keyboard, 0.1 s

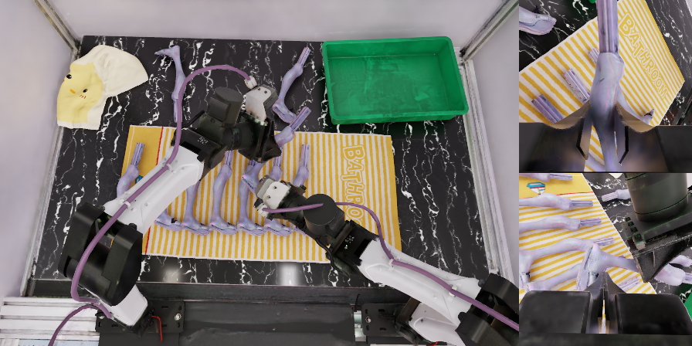R 16 759 222, -73 27 63, 53 -36 77, 0. L 39 784 314, 75 58 31, 63 -48 -61, 26. Camera 911, 1 95 31, 100 -1 0

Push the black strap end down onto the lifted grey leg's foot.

R> d5 r1 w3 L> a1 x26
